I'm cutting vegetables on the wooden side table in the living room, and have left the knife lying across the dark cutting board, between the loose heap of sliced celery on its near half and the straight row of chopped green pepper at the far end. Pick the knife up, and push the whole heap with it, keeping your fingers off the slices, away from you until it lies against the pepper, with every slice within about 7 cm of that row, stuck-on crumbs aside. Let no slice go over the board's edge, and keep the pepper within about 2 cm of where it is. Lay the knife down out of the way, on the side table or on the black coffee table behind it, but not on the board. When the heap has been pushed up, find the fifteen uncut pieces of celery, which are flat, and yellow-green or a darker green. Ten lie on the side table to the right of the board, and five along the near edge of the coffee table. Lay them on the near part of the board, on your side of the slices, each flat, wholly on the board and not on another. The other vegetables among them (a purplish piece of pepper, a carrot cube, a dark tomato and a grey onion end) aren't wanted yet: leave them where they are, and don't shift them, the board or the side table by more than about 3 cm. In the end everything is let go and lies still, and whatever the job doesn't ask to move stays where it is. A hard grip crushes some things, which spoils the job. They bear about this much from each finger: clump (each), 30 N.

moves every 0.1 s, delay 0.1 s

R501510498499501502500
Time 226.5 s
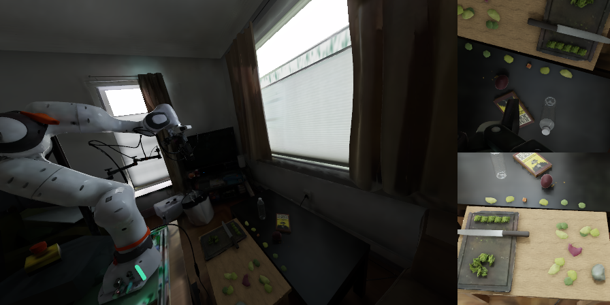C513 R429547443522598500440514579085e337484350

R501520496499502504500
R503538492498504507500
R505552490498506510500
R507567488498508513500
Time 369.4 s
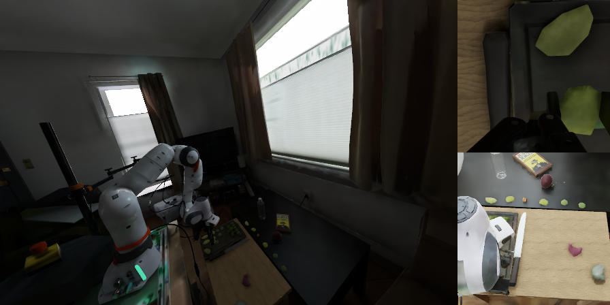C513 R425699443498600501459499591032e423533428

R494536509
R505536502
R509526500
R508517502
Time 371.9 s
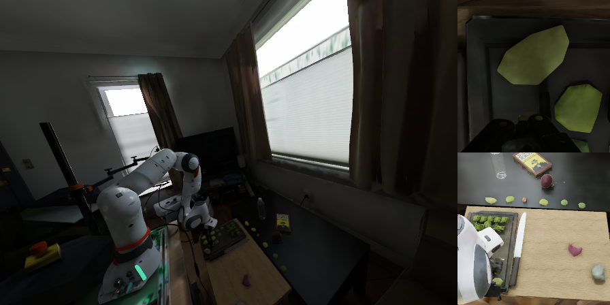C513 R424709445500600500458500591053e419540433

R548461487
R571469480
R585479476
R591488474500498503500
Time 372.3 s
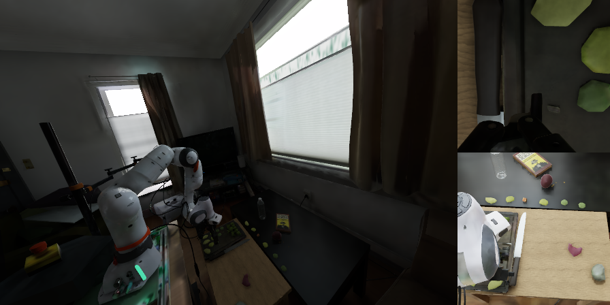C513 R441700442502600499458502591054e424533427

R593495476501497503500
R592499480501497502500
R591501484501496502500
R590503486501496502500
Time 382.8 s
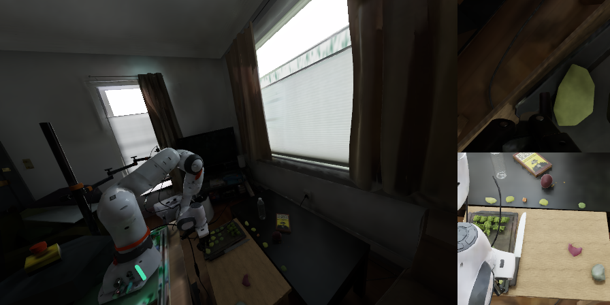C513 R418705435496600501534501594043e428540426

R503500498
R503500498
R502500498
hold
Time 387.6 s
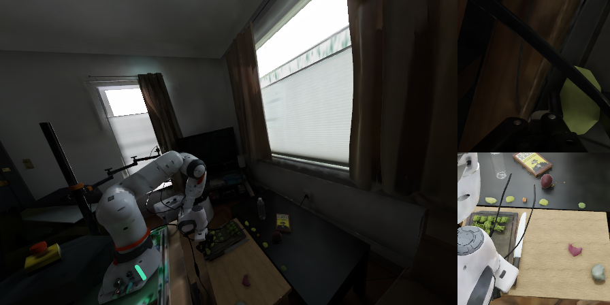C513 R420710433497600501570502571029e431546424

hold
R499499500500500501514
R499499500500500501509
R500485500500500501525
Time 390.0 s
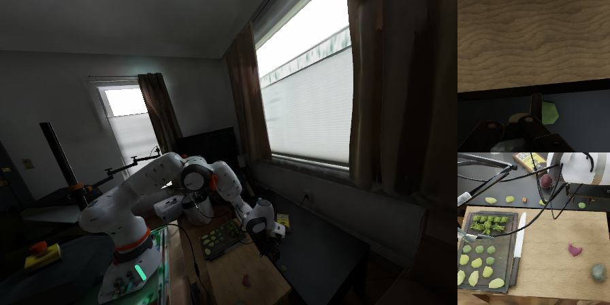C513 R529698399500600497463502593054e453548381

R537556504503488501500
R520560508502493501500
R511557511502495500500
R510544511502497500500
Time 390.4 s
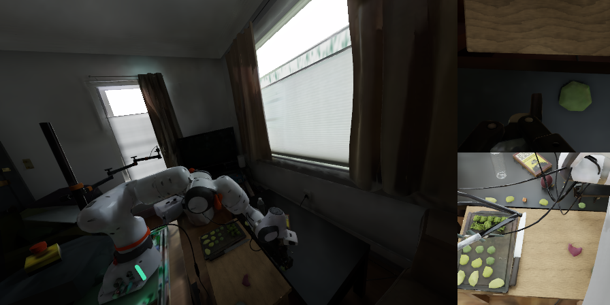C513 R536710397499600498455501589054e454564378

R510531511502497500500
R510517510
R509507510
R507502510
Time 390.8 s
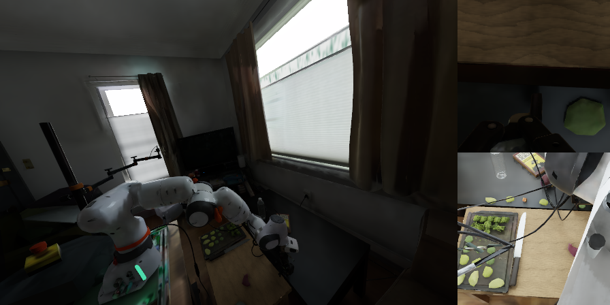C513 R537720397500600499455501589054e451577378

R505500510
R503499510
R501500510
R501500509
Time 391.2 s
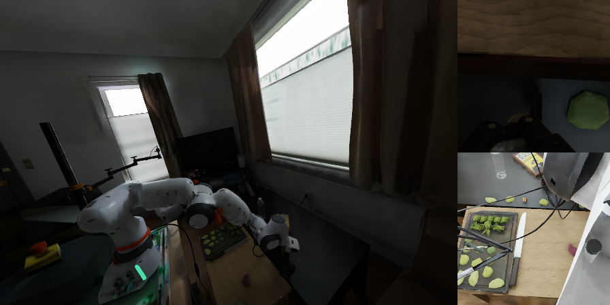C513 R538720398500600499454501589054e451579378

R500501506
R500501503
hold
hold
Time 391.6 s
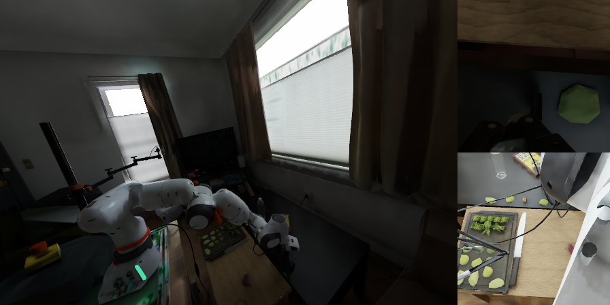C513 R539720399499600500452500588054e450580378

hold
hold
hold
R500499499500500500460
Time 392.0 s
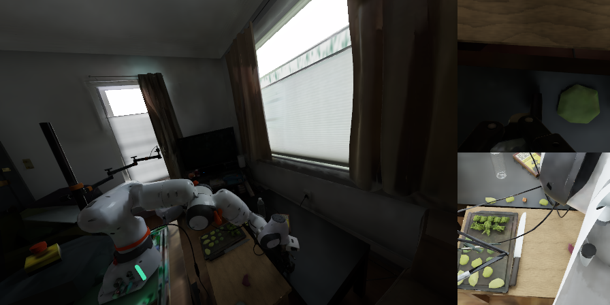C513 R539720400499600500453499588054e450580378

R500499499500500500460
R500499499499500500460
R500499499499500500460
R500499499499500500470
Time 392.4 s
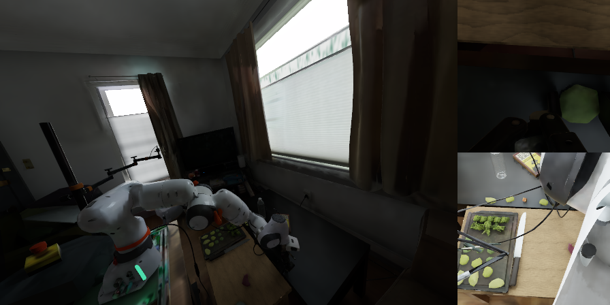C513 R539720400499600500453499588030e450580378

R499499499499500500471
R499486499499500500471
R499473499499500500471
R499448499
R497427499
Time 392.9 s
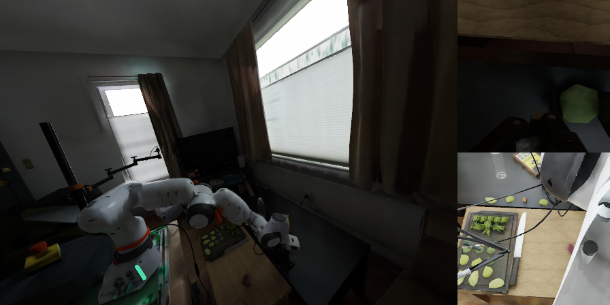C513 R540716400499600500452500588030e451574379

R482418505
R466417512
R439440524500503501490
R418463534500503501490
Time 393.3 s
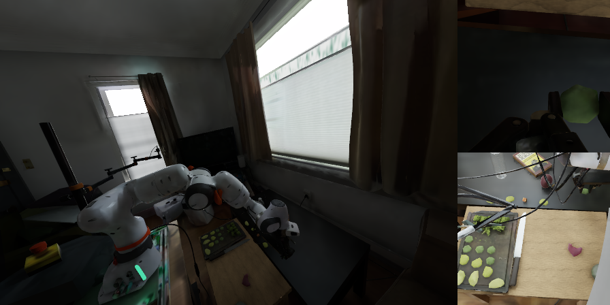C513 R539695404500600500452500588030e453555381

R405482542500503500490
R401491544500503500490
R404491542499503499490
R409488540499504498490
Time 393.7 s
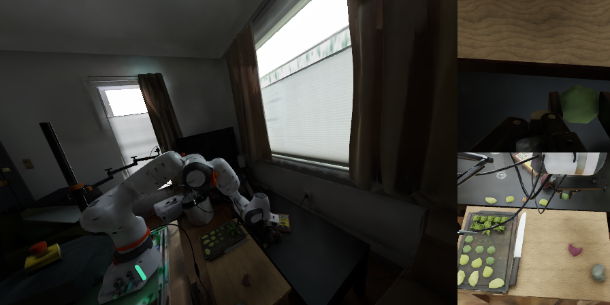C513 R514694420497600500453499588030e450540390

R414486540500504498490
R416485540500504498490
R417485540500504498490
R418486541500504498490
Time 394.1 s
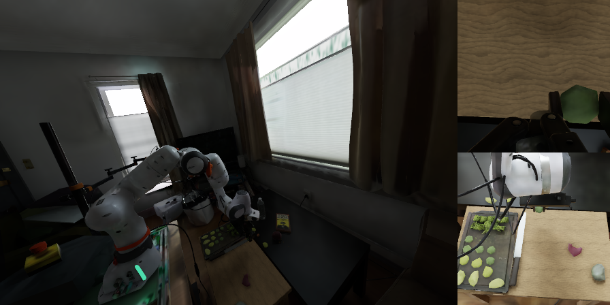C513 R490694435497600499454499589030e443533403

R419486541500504498490
R420487542501503497490
R424492540501503497490
R427497538501503497490
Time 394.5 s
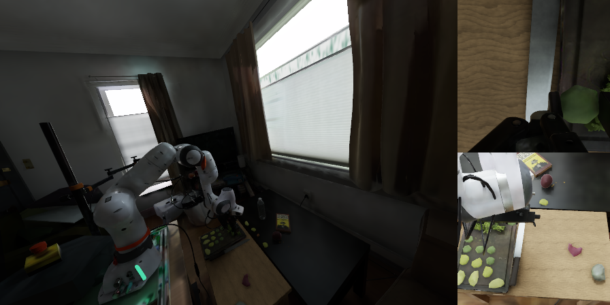C513 R469694449497600499455500589030e434529415

R447514526501503498490
R467528515501503498490
R488538504502503498490
R500543499502503498490
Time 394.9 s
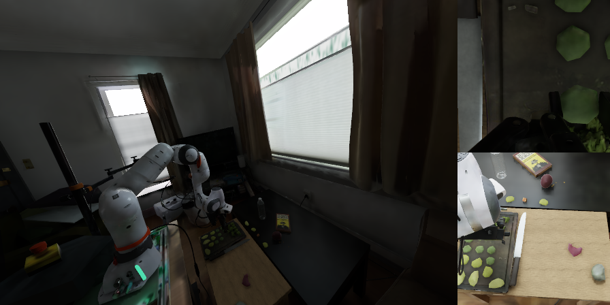C513 R451697458497600498456501590030e425531425

R506539500503503498490
R505531503503502498490
R504519507503502498490
R502510508503502498490
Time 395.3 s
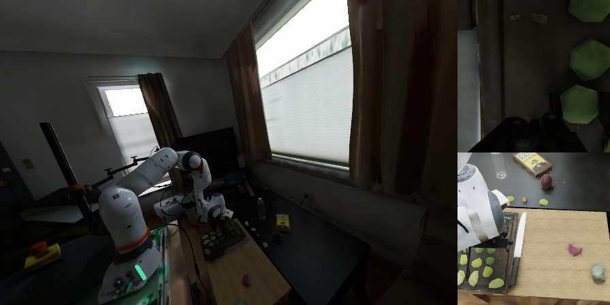C513 R452708456498600497456502590030e426540427

R502504508503502498490
R501501507503502498490
R500501505503502498490
R499501504503502499490
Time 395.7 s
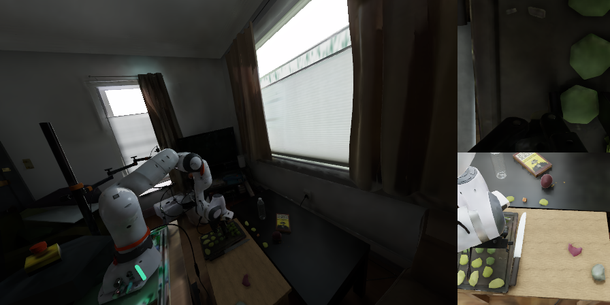C513 R453709457499600498457501590030e426542428

R498501503
R498501502
R497500502
R498499501
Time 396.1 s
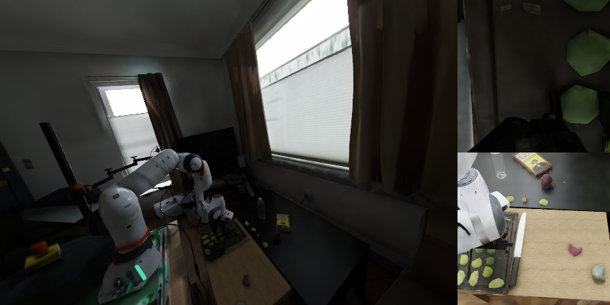C513 R453710458500600499458500591030e426543428

R498499501
hold
hold
hold
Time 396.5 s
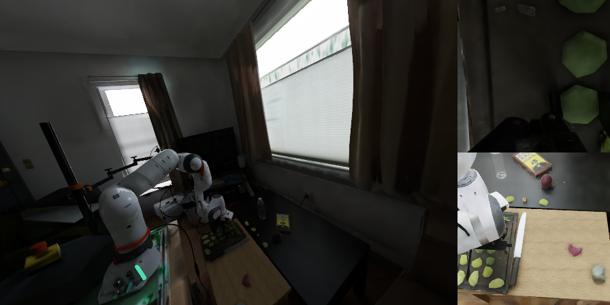C513 R452710458499600500458500591030e426543428

hold
hold
hold
hold
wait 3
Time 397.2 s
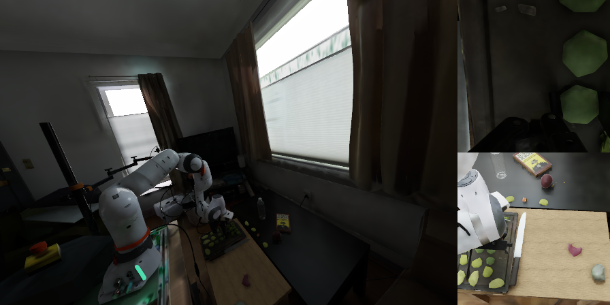C513 R452710458499600500458500591030e427543427

hold
R500499499500500500514
R500499499500500500509
R500485499500500500509
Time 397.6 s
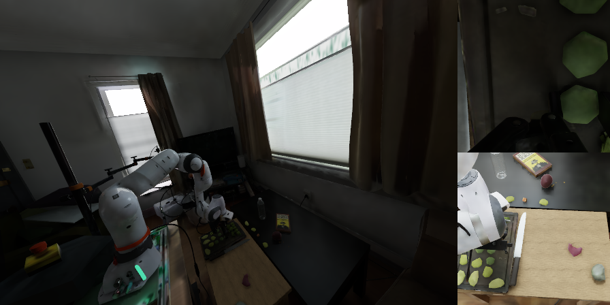C513 R452710458499600500458500591033e427542427

R500472499
R509450503500500499521
R518432506500500499521
R542442512500501499518
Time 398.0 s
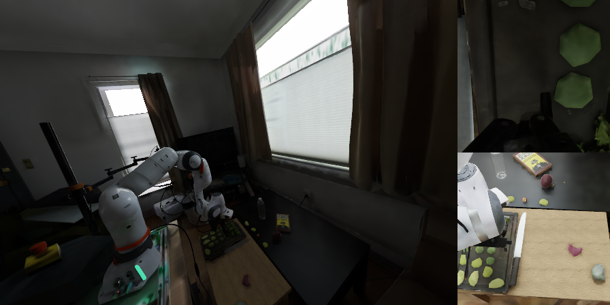C513 R455701460501600502458499591051e427536425

R562459516499502499508
R577479519499503499500
R586495524499503499500
R589505529499502498500
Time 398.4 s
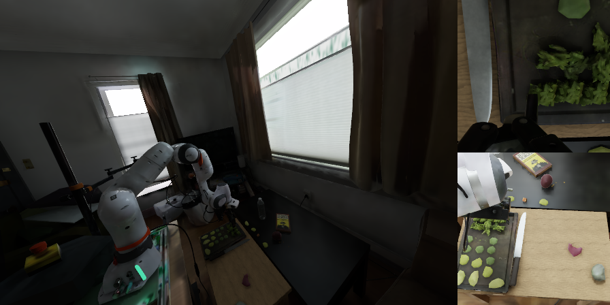C513 R472689464503600503462499592060e428529421

R590511534500502498500
R582524535
R576535533500501498500
R552551526
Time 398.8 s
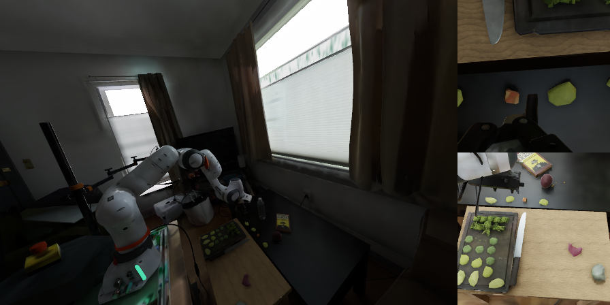C513 R497688470506600503466499594060e434538418

R531562520
R514568515
R506568513
R504562512
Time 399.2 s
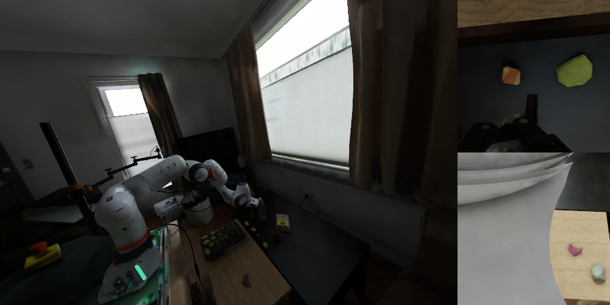C513 R507702472507600503468500595060e437556417

R503555513
R503543513
R502533514
R501521513
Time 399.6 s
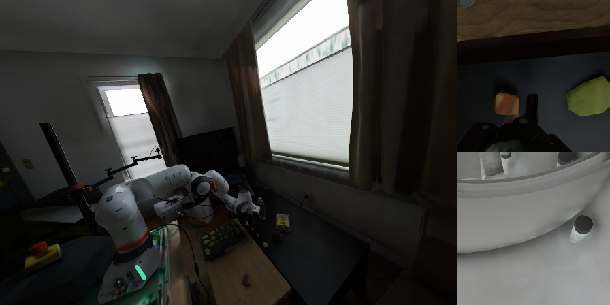C513 R508716472507600503468500595060e436572416

R499513513499497501500
R498508512499497501500
R496505512499497501500
R495505511499497501500
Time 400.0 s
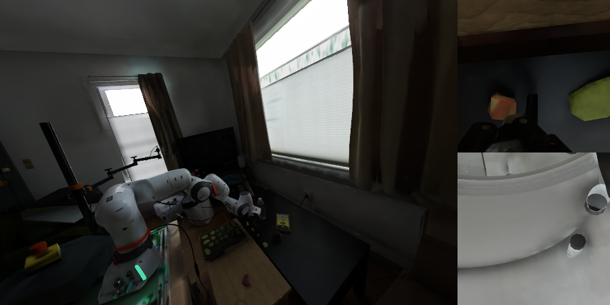C513 R509719473508600503468500595060e435578415

R493505509499497501500
R495504509
R499502507
R502500504
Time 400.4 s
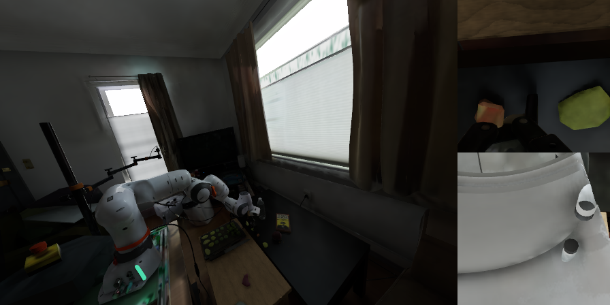C513 R507721475506600502466500594060e434580416

R504498501
R504498499
R502498498
hold
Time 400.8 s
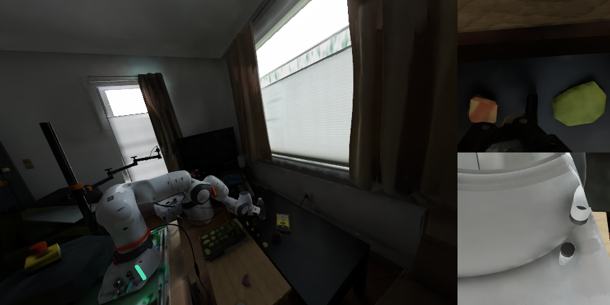C513 R508720475507600503466500594060e433581416

hold
hold
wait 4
R499500499500500500460
R499499499500500500460
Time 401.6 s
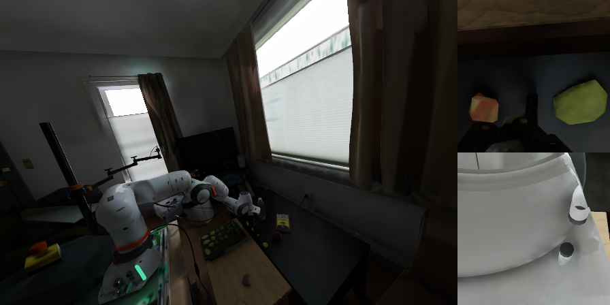C513 R508720475507600502465500594058e433581416

R499499499500500500460
R500499500500500500460
R499497499500500500464
R499497498500500500465
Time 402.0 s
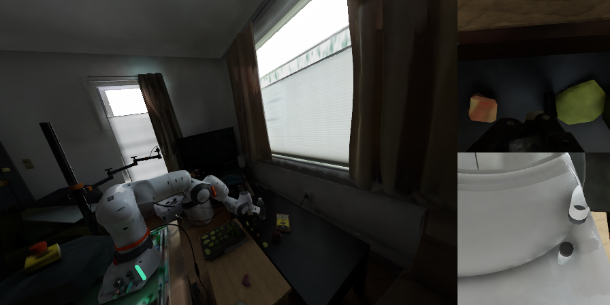C513 R508720475507600503465500594036e433581416

R499484498500500500465
R499472499
R500447500
R499427500
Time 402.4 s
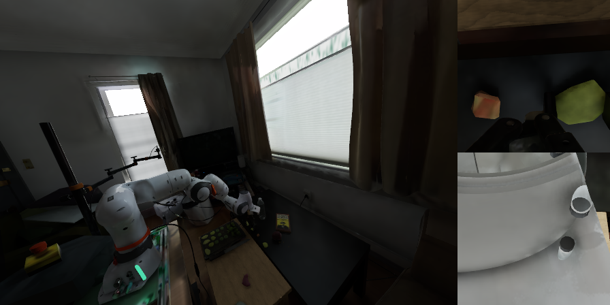C513 R508716476507600502465500594036e434574417

R490418488
R478415474
R460438450499499502490
R444461431499498502490
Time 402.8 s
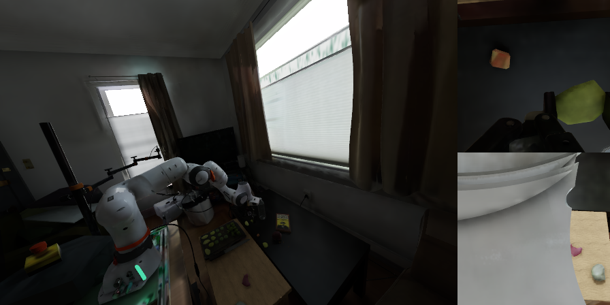C513 R509695474508600502465501594036e436553418

R429481422500497503490
R420490422500496502490
R414490435501495502490
R411486449501495501490
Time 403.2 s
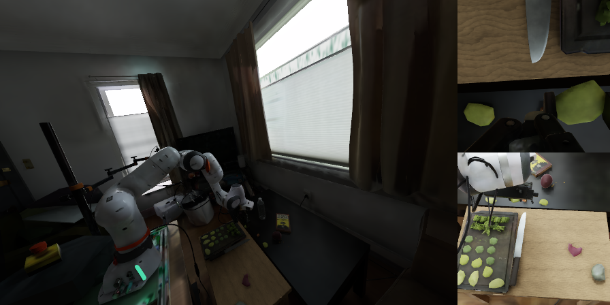C513 R489694452506600500464502593036e435536416

R407483466502494501490
R405482478502494500490
R408488489502495500490
R412495494502496500490
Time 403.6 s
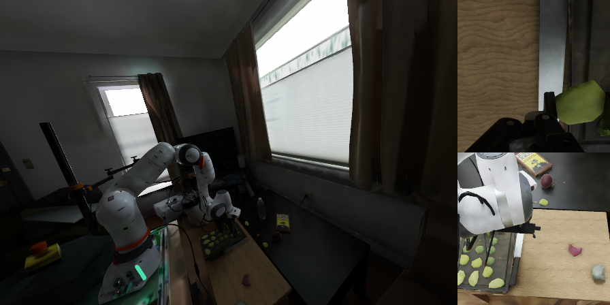C513 R462694442504600501460501591036e430529418

R438512499
R463527502
R486535504
R499541506503501498490
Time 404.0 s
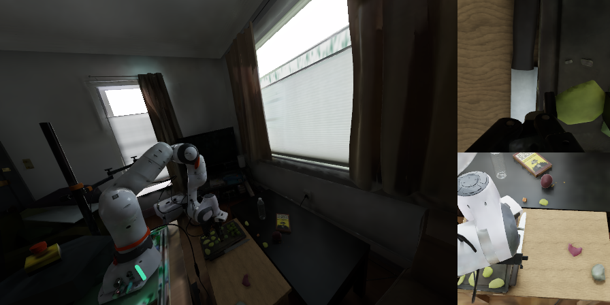C513 R446697440502600500457501590036e425529424

R504537509503501498490
R505531512503501498490
R504521515503501498490
R504512515504501498490
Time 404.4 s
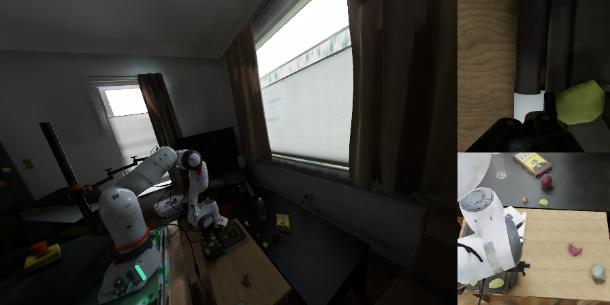C513 R445707438503600499457502590036e427538426

R503506515504501498490
R502503514504501498490
R502503513503501498490
R501503513503501499490
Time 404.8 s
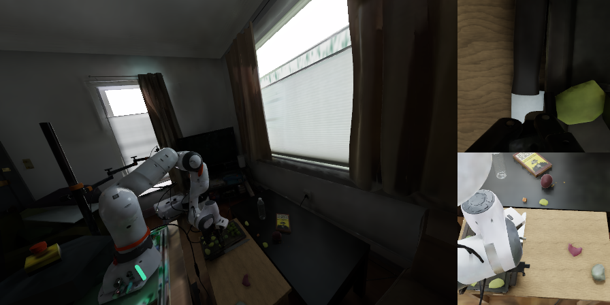C513 R446708439503600500458502591036e427540427

R500503511
R499503508
R498502505
R498501502
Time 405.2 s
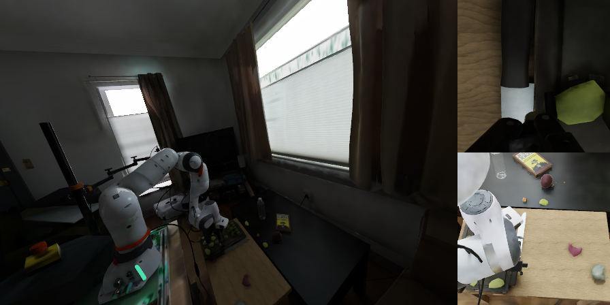C513 R446709442505600501458501591036e427541427

hold
hold
hold
hold
R500499500500499500514
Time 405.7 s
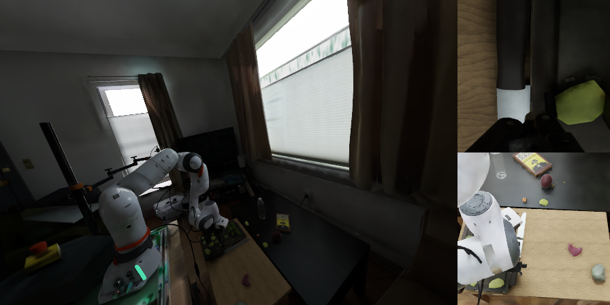C513 R446709442504600502458500591036e427542427

R500499500500499500509
R500486500500499500509
R500473500
R508451499500500500516
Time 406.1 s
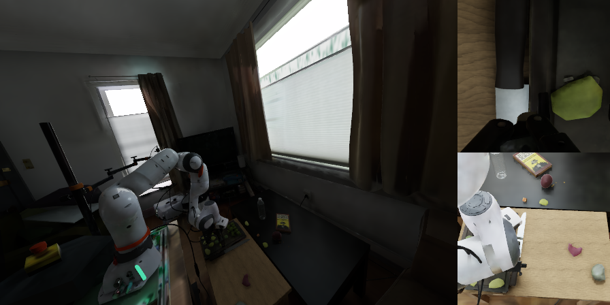C513 R446708443505600502458500591045e427539426

R515432497499500501516
R539439493498499502513
R560453488497498503500
R577471485496497504500
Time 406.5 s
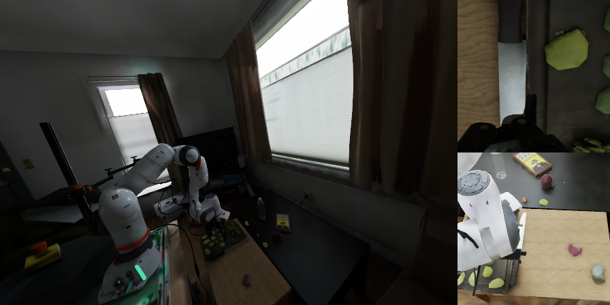C513 R454696446506600504458499591061e427530422

R586486485497497504500
R588496490497497504500
R586501496498496504500
R585505501498496504500
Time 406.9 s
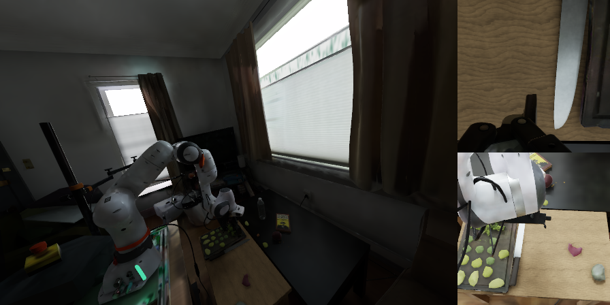C513 R484688439505600502458501591061e437527409

R585508505498495505500
R585512506498495505500
R586514506499495504500
R568530506499496504500
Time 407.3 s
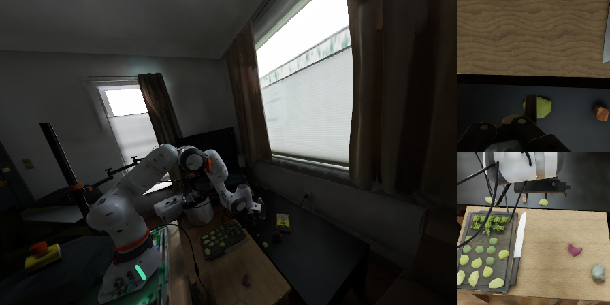C513 R510688438502600500456501590061e444535401

R550546506500497503500
R526558508500497503500
R511564509500497503500
R503560509500497503500
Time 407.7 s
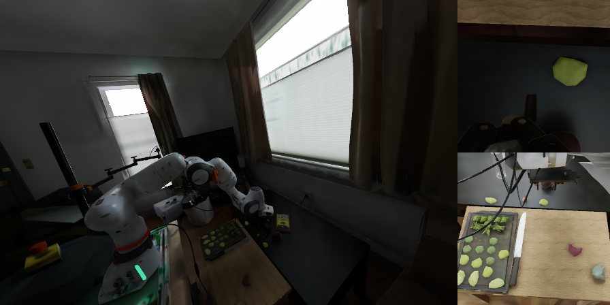C513 R522699437501600500455501589061e448551399

R502552509500497502500
R503539508500497502500
R503528508500497502500
R502517508499497502500
